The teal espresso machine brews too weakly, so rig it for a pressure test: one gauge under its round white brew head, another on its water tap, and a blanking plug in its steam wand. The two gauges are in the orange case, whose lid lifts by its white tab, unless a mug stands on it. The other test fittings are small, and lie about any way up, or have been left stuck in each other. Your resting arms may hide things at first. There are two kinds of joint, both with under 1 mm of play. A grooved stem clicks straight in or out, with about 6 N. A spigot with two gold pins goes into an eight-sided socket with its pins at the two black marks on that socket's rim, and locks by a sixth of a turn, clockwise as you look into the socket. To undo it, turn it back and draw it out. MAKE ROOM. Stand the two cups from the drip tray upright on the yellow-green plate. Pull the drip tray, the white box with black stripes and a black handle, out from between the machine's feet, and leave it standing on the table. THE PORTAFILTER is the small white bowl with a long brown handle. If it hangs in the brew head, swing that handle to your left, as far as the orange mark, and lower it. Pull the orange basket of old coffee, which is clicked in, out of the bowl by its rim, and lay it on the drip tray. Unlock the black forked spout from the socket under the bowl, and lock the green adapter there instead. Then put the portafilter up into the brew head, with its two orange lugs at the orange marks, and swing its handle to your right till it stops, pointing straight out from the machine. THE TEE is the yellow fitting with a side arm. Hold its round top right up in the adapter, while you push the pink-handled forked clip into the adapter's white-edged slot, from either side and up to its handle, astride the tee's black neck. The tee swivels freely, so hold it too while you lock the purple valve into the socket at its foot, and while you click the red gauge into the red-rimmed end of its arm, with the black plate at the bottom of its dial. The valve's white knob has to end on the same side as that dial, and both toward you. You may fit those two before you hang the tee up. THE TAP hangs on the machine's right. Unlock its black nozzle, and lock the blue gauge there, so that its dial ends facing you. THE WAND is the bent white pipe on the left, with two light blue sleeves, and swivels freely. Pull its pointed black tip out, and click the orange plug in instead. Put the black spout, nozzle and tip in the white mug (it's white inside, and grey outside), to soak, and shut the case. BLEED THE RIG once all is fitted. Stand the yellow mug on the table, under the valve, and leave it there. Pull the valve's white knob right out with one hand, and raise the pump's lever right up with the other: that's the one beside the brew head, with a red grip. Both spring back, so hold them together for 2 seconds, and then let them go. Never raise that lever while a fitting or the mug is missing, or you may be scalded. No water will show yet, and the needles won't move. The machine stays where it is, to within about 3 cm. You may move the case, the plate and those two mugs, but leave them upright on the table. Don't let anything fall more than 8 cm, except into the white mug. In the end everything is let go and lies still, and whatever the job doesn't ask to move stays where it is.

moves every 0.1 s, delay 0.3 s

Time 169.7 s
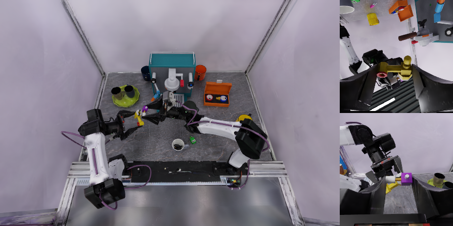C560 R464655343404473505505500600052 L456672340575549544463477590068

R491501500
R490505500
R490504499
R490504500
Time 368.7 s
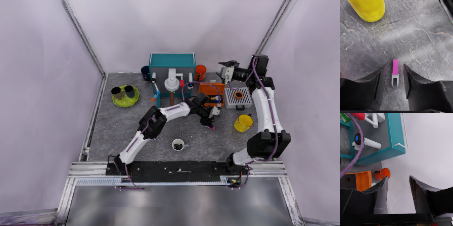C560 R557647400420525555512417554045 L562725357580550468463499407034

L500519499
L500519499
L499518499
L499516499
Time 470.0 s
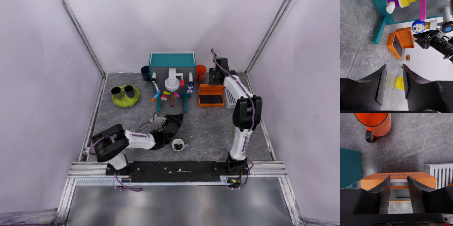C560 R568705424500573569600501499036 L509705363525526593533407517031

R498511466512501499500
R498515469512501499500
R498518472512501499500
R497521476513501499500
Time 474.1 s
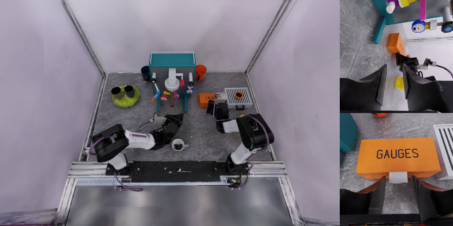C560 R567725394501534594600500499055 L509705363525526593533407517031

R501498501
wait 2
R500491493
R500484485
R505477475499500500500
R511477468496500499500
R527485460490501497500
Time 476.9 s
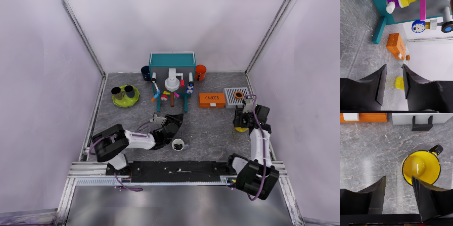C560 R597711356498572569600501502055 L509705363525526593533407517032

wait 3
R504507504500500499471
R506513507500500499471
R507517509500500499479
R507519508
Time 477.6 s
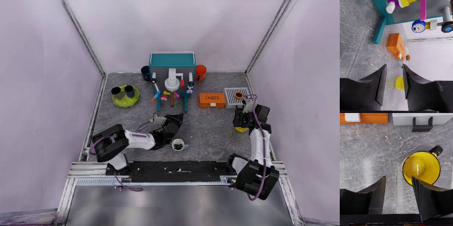C560 R596711356498572569600502502052 L509705363525526593533407517032

R505520506
R503519504
R502518504
R501518503
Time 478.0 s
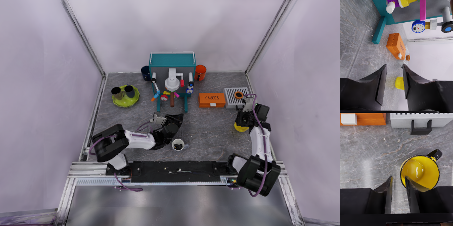C560 R598713358498572570600501502027 L509705363525526593533407517032

R500518503
R500518501
R500515500
R500513499
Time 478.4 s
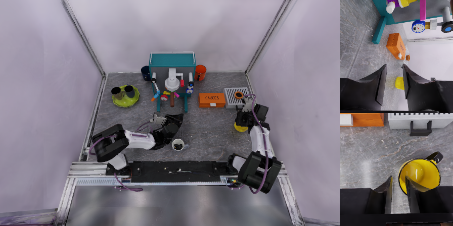C560 R599716360498571570600501502027 L509705363525526593533407517032

R499511498
R499511497
R499512496
R498512496
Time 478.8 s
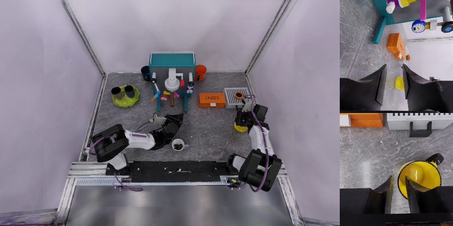C560 R599717361498571571600500502027 L509705363525526593533407517032

R499511496
R499507498
R500502500
hold
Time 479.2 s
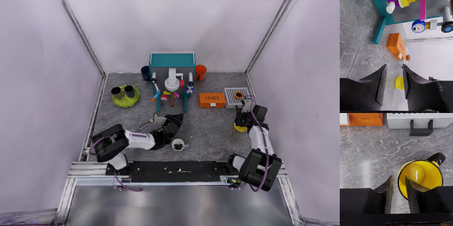C560 R599719361498571570600501502027 L509705363525526593533407517032

R500500500500501500473
R500500499500501500473
R499500499500500500484
R499501498500500501495
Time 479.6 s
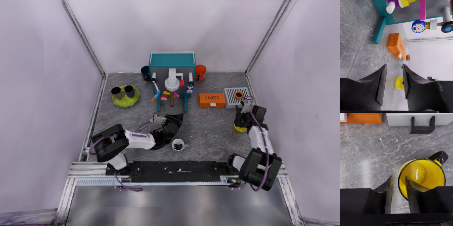C560 R599720360499572569600500502022 L509705363525526593533407517032

R499501498500500501495
R499501498500500501495
hold
hold
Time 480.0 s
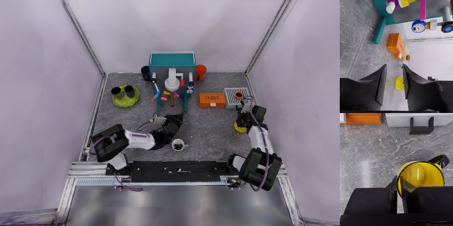C560 R599720361499572570600500501006 L509705363525526593533407517032

hold
hold
hold
hold
R498501499
R498501499
R498501499
hold
R498501499
R498500499
R498500499
R498501499
R498501499
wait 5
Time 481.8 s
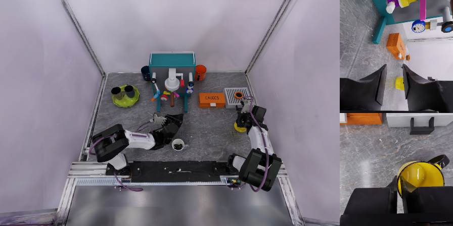C560 R599720361499571570600500501006 L509705363525526593533407517032

R496486499499498500495 L499500501
R492470498499496500495 L497501501499501500500
R469470493498482499495 L486504504494502500500
R451470493500470496495 L476507506490503500500
R435473497504459494495 L465510508486504500500
R430474500507453494495 L463516506483505500500
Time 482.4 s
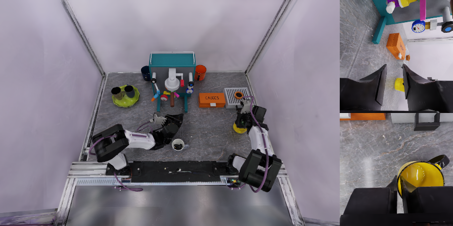C560 R596719358495575566600504503006 L509705363525526593533407517032

R432474505509453494495 L466523503481507502500
R432475509511453495495 L467527501479508502500
R430476512512453496495 L468529499478509502500
R428478515513453498495 L467528498478509502500
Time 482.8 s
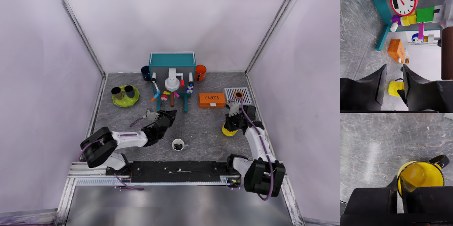C560 R575718351469579553591509540006 L499703368525533591530408525032

R427478517514453501495 L468527496478510501500
R425477519515453503495 L469526496478510501500
R422478520515453505495 L471524496479511501500
R418478520515453507495 L473519497480511500500
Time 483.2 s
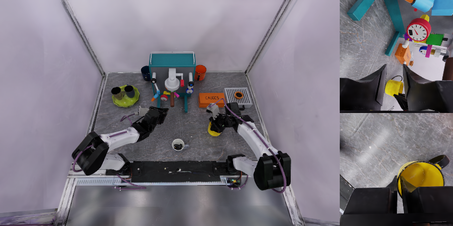C560 R551718347446579528558512581006 L485707372527549583530414541032

R416478521514454509495 L476512499482512499500
R415478521513455511495 L477508501483512498500
R434488519512466511495 L486508498486511499500
R453497516512475510495 L495510495488510499500
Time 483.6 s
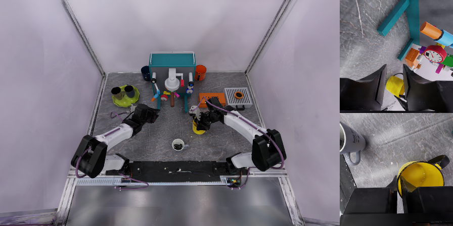C560 R532718348437577504522513597006 L473713374528562573531422554032

R474496512511486508495 L503508491492509499500
R483495512510491506495 L505505493495507499500
R486494512508494505495 L505502496497505499500
R487493512508495504495 L504500499498503499500
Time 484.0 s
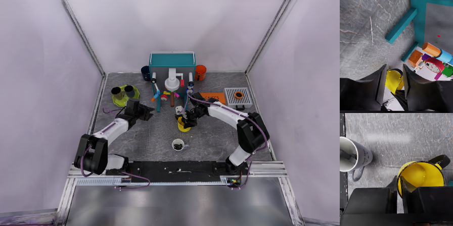C560 R515718350433573486490511599006 L467714375531570565533428561032

R487493512507496504495 L503500500498503499500
R487493512507496504495 L503500500498502499500
R488493511506497504495 L502500500
R491493509506498503495
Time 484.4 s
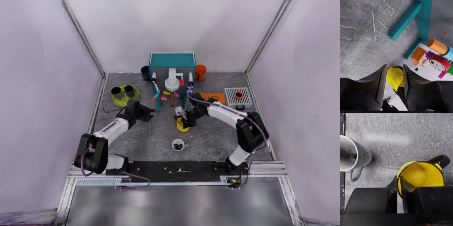C560 R514718351433572485487509599006 L467715374533571562535429561032

R494493507504499503495
R496493506504499502495
R497493505503500502495
R498493505503500502495
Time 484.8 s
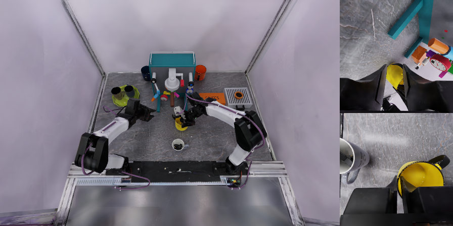C560 R512719352432572485484506599006 L468715374535572560536430562032

R499495503
R500496501
R500497501
R500497501
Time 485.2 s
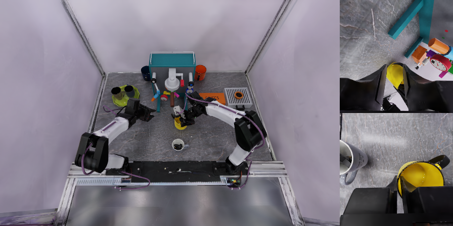C560 R511718353431571486483504599006 L468715374535572560536430562032

R500497501
R500497500
R500497500
R500497500
R500497500
R500497500
R500497500
R500498500
hold
R500503500
R501507500
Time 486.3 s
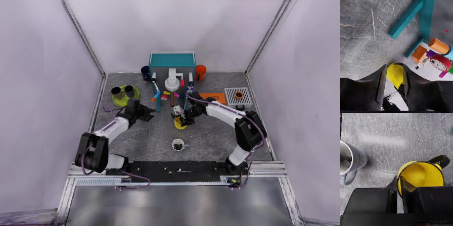C560 R511717353431571486483502599006 L468715374535572560536430562032

R501508500
R501512499
R502515498
R503517496
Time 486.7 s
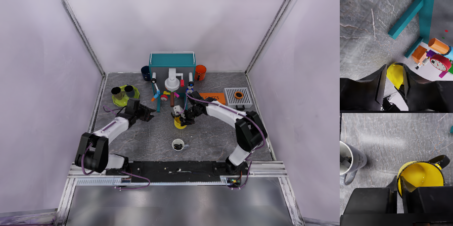C560 R510717354431571487483501599006 L468715374535572560536430562032

R504521495497500498495
R505524493496500497495
R505524493496500497495
R505523493496500497495
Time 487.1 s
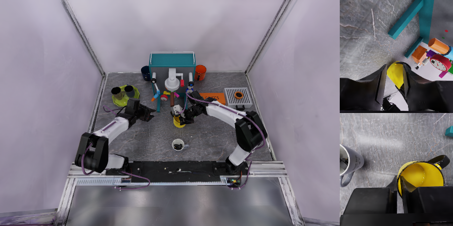C560 R510717355429570489483499599006 L468715374535572560536430562032

R505522493495500497495
R505521493495500497495
R505520493495500497495
R505520493495500497495
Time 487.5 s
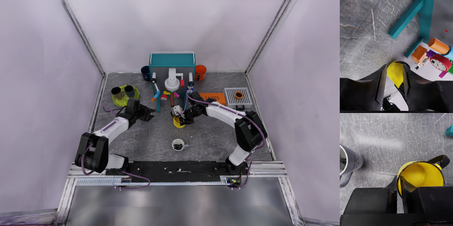C560 R510718355429570489483498599006 L468715374535572560536430562032

R505520492495500497495
R505519493495500497495
R504514495496500497495
R505514495496500497495
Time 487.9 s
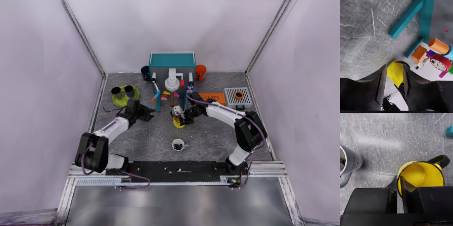C560 R510719355429570489483498599006 L468715374535572560536430562032

R505513495496501496495
R505513495496501496495
R506513495496501496495
R506513495496501496495
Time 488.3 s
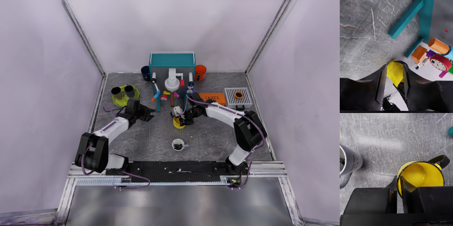C560 R509719355428569489483498598006 L468715374535572560536430562032

R504508497496501496529
R502502499496501496529
R503502499496501496525
R503498499497501496500
R503494500499501497500
R503494500499501497500
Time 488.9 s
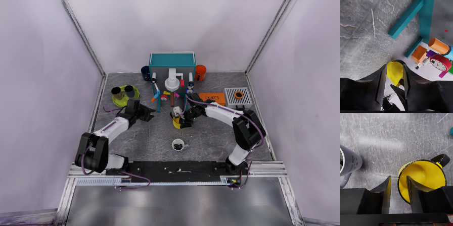C560 R509721355429569487482500598033 L468715374535572560536430562032

R503495500499501497500
R503495500499501497500
R503496500499501497500
R503498499499501497500
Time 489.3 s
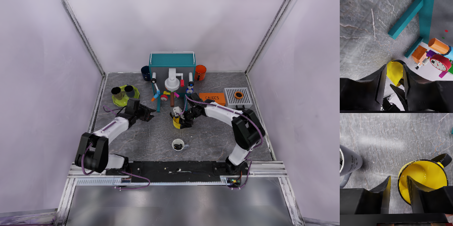C560 R509721355429569487482501598034 L468715374535572560536430562032

R503501499
R503501500
R502501501
hold
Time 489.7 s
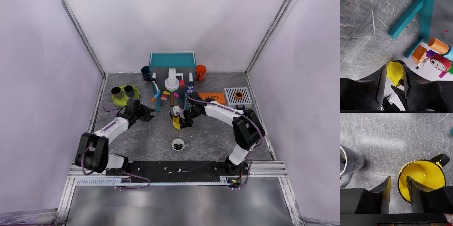C560 R509720354430570486482502598034 L468715374535572560536430562032

hold
hold
R499499501
R498499501
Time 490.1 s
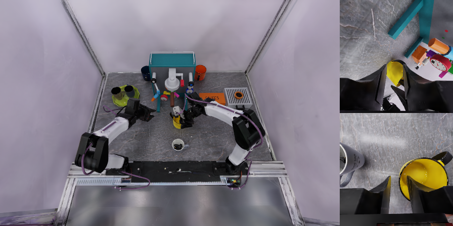C560 R510720354431571486483503599034 L468715374535572560536430562032

R499499501
R498499501
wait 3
R507491502
R515483504
R524477503502503499500
R531473500503505498500
R530479495508516497500
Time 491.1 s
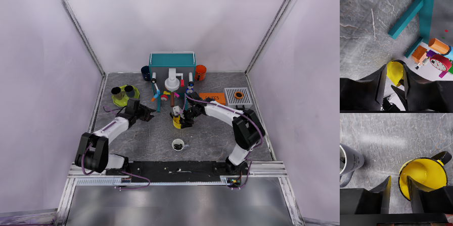C560 R510720355431571486483503599034 L468715374535572560536430562032

R526488492513526495500
R521504492513536499500
R512511499513542504500
R505516510512545512500
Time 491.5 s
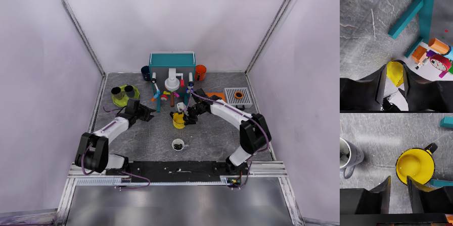C560 R516712356431572496491497600034 L468715374535572560536430562032

R501517517512546519500
R498517521512545525500
R495513522512544531500
R491510524512542536500
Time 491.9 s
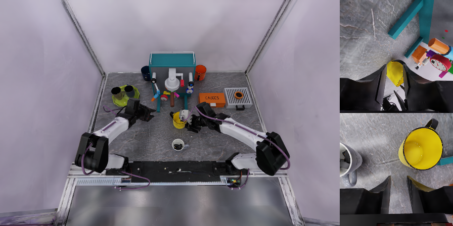C560 R521717350435571526524487596034 L468715374535572560536430562032

R489508525512541540500
R491499524510531532500
R494487522510522525500
R497475519510515520500
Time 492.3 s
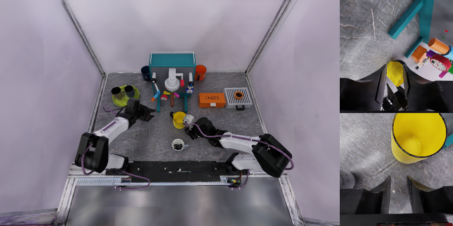C560 R521729349437557553559490580034 L468715374535572560536430562032

R501477514508509513500
R504486507506506507500
R506495503503504503500
R507498502503504502500
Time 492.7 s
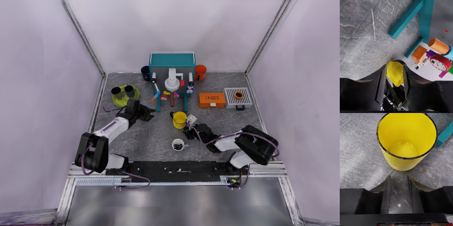C560 R517730354439541567574499568034 L468715374535572560536430562032

R506499501502503501500
R504498502
R501498501
hold
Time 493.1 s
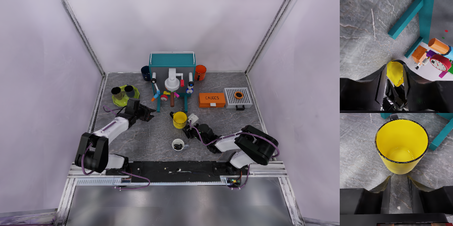C560 R518728355439537571576500565034 L468715374535572560536430562032

hold
hold
hold
R496502503500503500512
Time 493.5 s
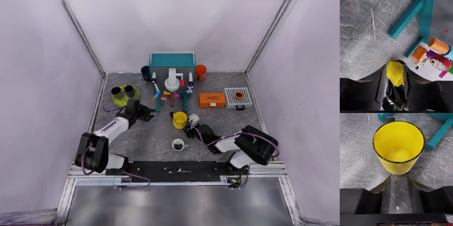C560 R519727355440535572577500564034 L468715374535572560536430562032

R491503508500506500512
R487504514500509500509
R483503521501511501500
R482496530504511504500
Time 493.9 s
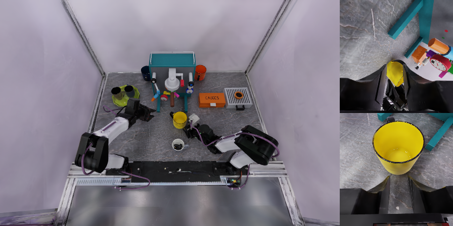C560 R518727355441535573578499563041 L468715374535572560536430562032

R482493534507511506500
R483492537508510507500
R482490539510510508500
R482487540511509508500
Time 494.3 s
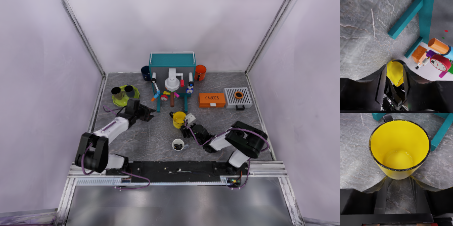C560 R515731359448537577582498557045 L468715374535572560536430562032

R483487541511509508500
R484487541511508507500
R485487542510508506500
R490488533508506505500
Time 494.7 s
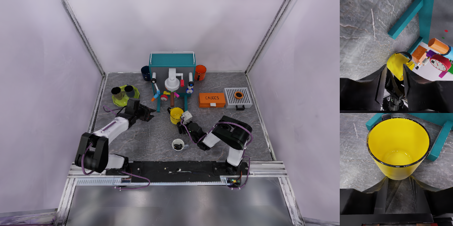C560 R510732367452530582586498551046 L468715374535572560536430562032

R492489531506504503500
R494492528504503501500
R493494529504502501500
R495497523
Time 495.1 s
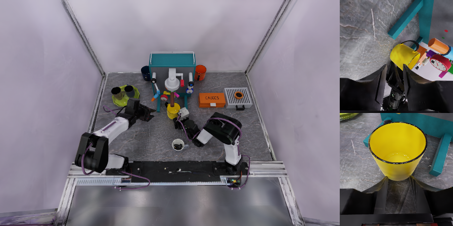C560 R505731375455522586589500546046 L468715374535572560536430562032

R496501519
R496501517
R495500518
R495501518
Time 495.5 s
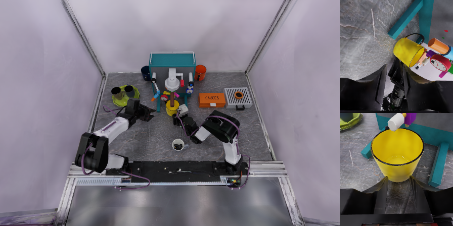C560 R504729381457519588590501544046 L468715374535572560536430562032

R495502517
R495504517
R496505515499499497500
R497505512499499497500
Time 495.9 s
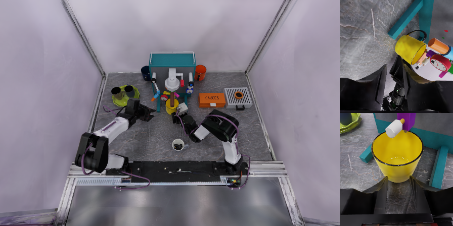C560 R503728384457517589590501543046 L468715374535572560536430562032

R498506509499499497500
R498506508499499497500
R498506508499499497500
R498505508499499497500
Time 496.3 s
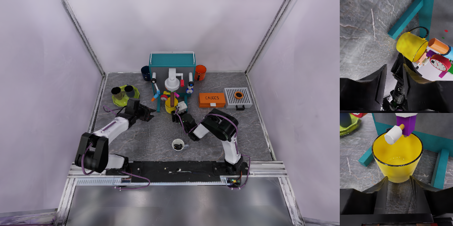C560 R502728386457517589590501543046 L468715374535572560536430562032

R499505506499499497500
R500505503
R501505500
R501503500
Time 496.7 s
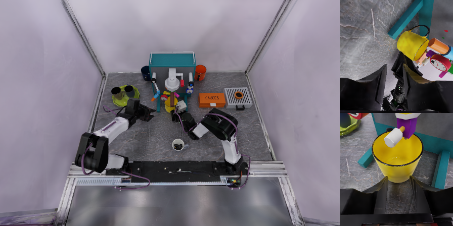C560 R501728388457517589590501543046 L468715374535572560536430562032

hold
hold
hold
hold
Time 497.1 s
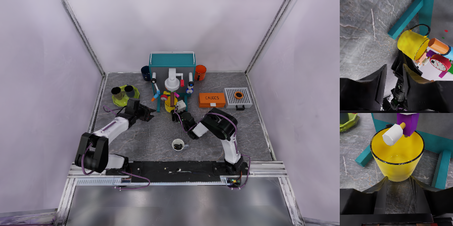C560 R502729388457520588590499544046 L468715374535572560536430562032

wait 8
R506496487
R512494475
R518481465501502501500 L504499501504501501500
R518461463504503503500 L508497502508501503500
R514434470507506505500 L516494504516502506500
R516424477507510505500 L521494504522503510500
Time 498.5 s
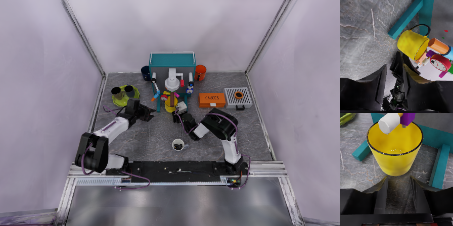C560 R505732385457523588590498544046 L468715374535572560536430562032

R520426488506514503500 L527488508531503513500
R522435495504516500500 L528481515539502515500
R520443505502518497500 L530474521545502517500
R515442513502518496500 L530470525548501518500
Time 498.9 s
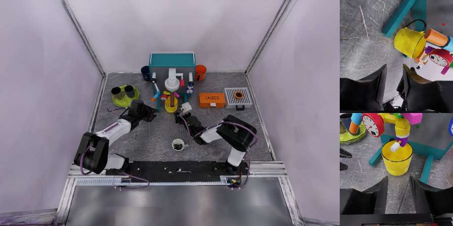C560 R507710376459511590591500542046 L473715374534566567541425552032

R511440518503518497500 L529470527549500518500
R510441519504518497500 L527468526549499518500
R509463512501513496500 L515470520538498512500
R508485506499509495500 L505472513526497506500
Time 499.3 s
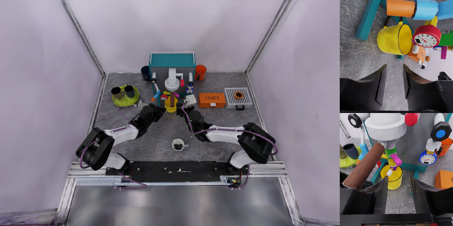C560 R511687379472502596596502528046 L485712377532542585556419519032

R507504500497505494500 L497474507516497502500
R505508498497503495500 L497483502510497501500
R503505498498502496500 L497493500505498502500
R503503498499502497500 L497497498503499502500
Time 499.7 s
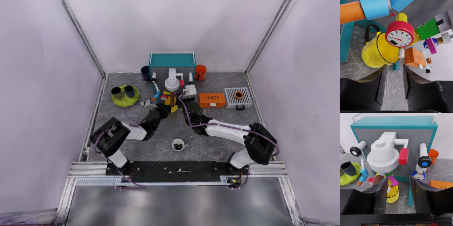C560 R512673383483498598598502517046 L491707383531517594565424493032

R502502498 L498501497
L500502497
L501501498
R499499499 L502499499
